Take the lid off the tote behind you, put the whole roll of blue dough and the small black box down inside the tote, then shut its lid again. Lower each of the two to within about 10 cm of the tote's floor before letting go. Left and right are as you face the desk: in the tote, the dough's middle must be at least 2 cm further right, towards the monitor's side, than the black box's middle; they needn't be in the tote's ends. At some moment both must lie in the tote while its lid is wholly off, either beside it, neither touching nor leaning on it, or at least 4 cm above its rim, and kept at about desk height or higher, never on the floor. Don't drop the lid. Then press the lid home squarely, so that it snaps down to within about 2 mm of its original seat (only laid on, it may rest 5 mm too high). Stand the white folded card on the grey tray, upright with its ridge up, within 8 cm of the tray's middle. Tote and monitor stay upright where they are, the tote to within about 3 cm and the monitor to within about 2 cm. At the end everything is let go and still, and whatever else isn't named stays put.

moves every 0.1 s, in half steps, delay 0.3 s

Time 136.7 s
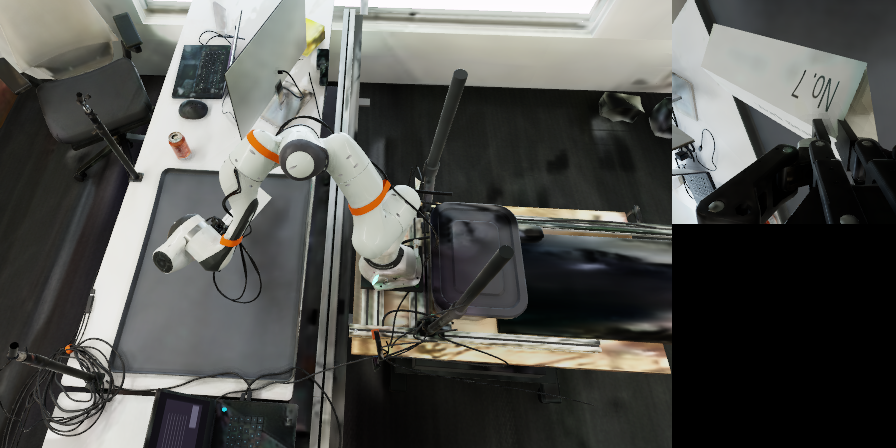C563 R396838417524570567464570439013e471727418

R475530422503482507490
R477524437503486507490
R475528436503488507490
R472532437503488507490
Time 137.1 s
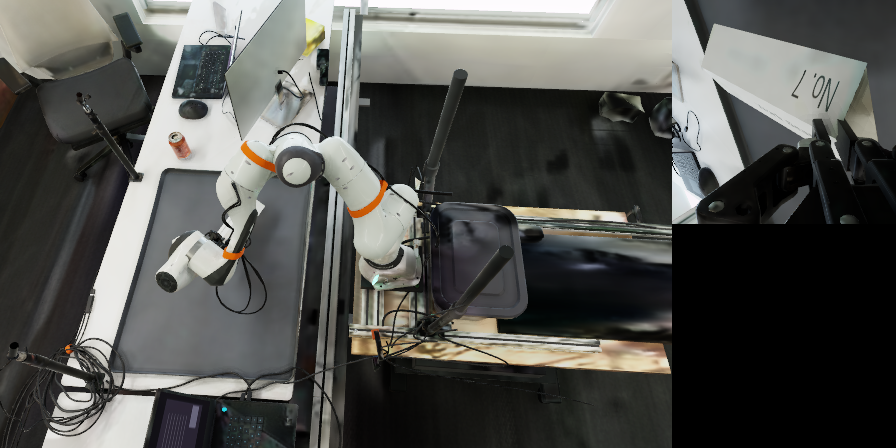C563 R393841406517570569470571436013e468730414

R470540429506486506490
R476532446506490506490
R479540450506492506490
R480542460506494506490
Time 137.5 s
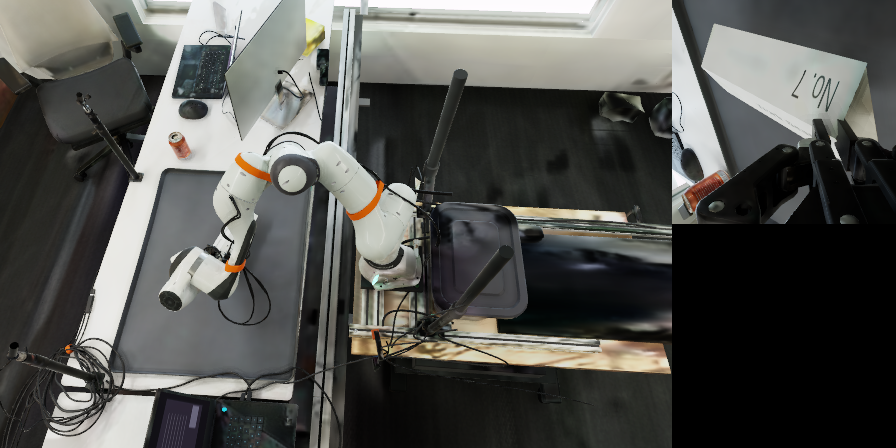C563 R391845396511570571475571434013e464734409

R481542465506494506490
R483540466504494505490
R485534470504496505490
R486522480504498505490
